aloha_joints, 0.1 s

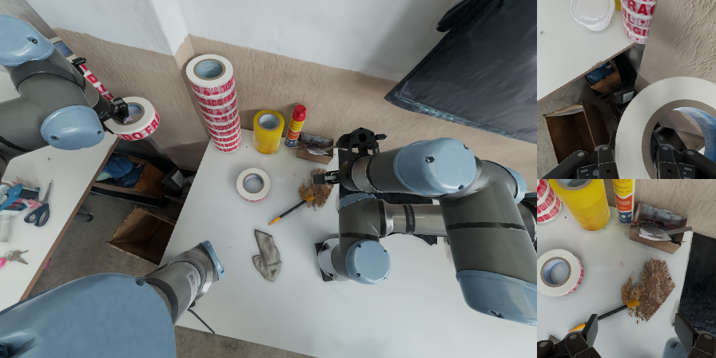R joints -17 -29 -132 -102 71 72, 249 -247 270, 34 0 -94, 0 -100 0, 87. L joints -67 -83 -114 -54 95 -14, 507 400 269, 27 21 -94, 61 -79 -1, 38. Camera 77 7 751, 37 -12 -92, -15 -99 7
[-1.172, -1.446, -1.992, -0.944, 1.661, -0.245, 0.43, -0.290, -0.507, -2.312, -1.786, 1.240, 1.254, 1.00]

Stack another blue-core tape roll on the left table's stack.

[-1.024, -1.579, -1.749, -1.041, 1.605, -0.093, 0.00, -0.290, -0.507, -2.312, -1.786, 1.240, 1.254, 1.00]
